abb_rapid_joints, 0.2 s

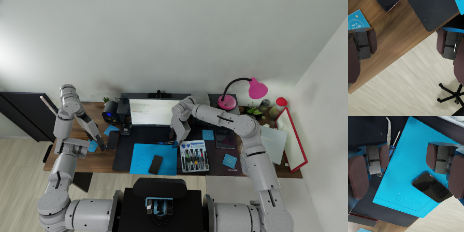R joints 10 100 143 53 134 -59 -67, 525 -19 96, -4 22 -97, -92 -39 -5, 68. L joints -149 -73 112 -105 -70 149 -22, 436 449 219, -10 -1 -99, -64 -76 7, 102. Camera -104 -39 1334, 57 1 -82, 3 -100 1
T_ROB_R: MoveAbsJ [10.3,100.1,143.3,53.0,134.4,-59.1,-67.4], vmax, fine, tool0;
T_ROB_R: g_MoveTo 68.2;
T_ROB_L: MoveAbsJ [-149.3,-72.6,112.4,-105.0,-69.7,149.3,-22.5], vmax, fine, tool0;
T_ROB_L: g_MoveTo 102.0;

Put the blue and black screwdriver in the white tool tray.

T_ROB_R: MoveAbsJ [9.1,101.0,143.0,51.4,134.7,-58.3,-64.0], vmax, fine, tool0;
T_ROB_R: g_MoveTo 68.0;
